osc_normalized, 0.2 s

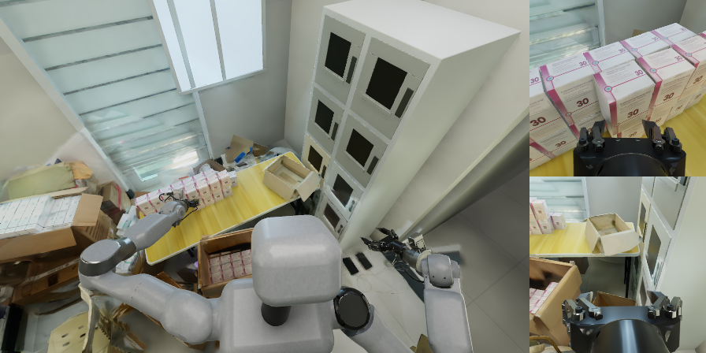R 300 -445 264, 74 32 -60, 40 -92 0, 88. L 648 388 109, 70 -4 -72, -8 -100 -1, 59. Camera -119 21 1212, 63 -3 -77, -8 -100 -2

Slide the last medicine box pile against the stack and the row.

[0.000, 0.000, 0.000, 0.000, 0.000, 0.000, -1.00, 0.029, -0.015, 0.001, -0.007, -0.001, 0.004, -0.33]
